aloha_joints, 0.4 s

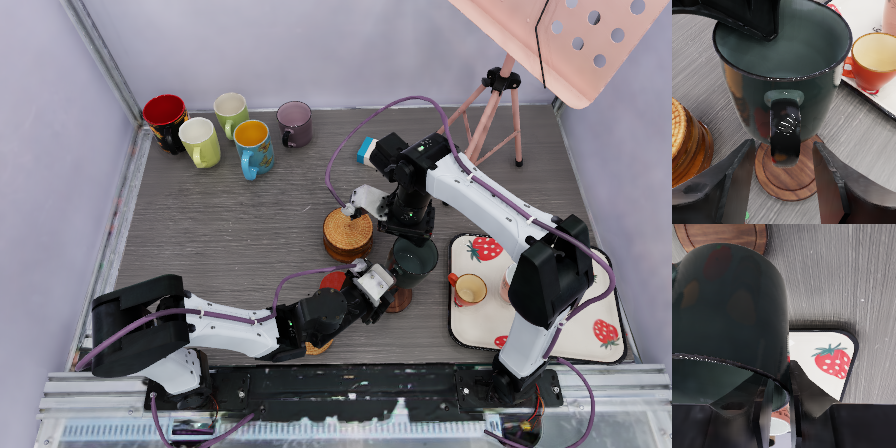R joints 36 102 92 -79 -4 -43, 257 -134 145, -1 8 -100, 98 -18 -3, 11. L joints -75 87 30 46 -25 2, 177 -68 128, 64 -75 -18, -77 -63 -11, 43. Camera -172 10 951, 50 2 -86, -1 -100 -2
[-1.304, 1.519, 0.523, 0.800, -0.437, 0.038, 0.49, 0.620, 1.774, 1.611, -1.375, -0.065, -0.757, 0.13]

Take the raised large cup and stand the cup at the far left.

[-1.304, 1.520, 0.523, 0.799, -0.426, 0.042, 0.00, 0.620, 1.774, 1.614, -1.374, -0.065, -0.748, 0.00]
